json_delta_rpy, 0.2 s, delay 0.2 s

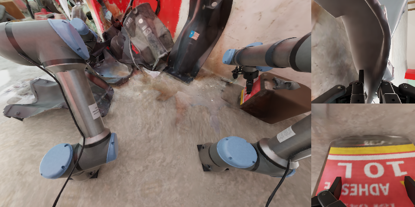R 405 -721 114, -30 -44 -85, 83 -56 0, 88. L 524 516 174, -78 40 -49, -39 30 87, 17. Camera -52 -5 659, 55 -5 -83, -5 -100 2

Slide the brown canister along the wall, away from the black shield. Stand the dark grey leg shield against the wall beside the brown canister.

{"right": {"position": {"x": -4.1, "y": -4.9, "z": 3.1}}, "left": {"grip": 0.00}}
